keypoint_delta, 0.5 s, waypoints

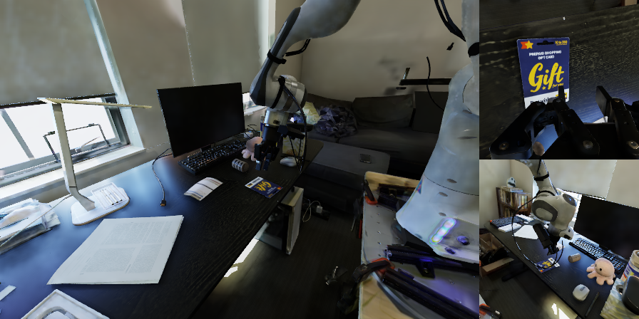R 74 349 631, -28 92 -26, -66 -38 -64, 45. Camera 452, -2 44 90, 100 5 0

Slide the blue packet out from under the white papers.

R481537510493499492490488488
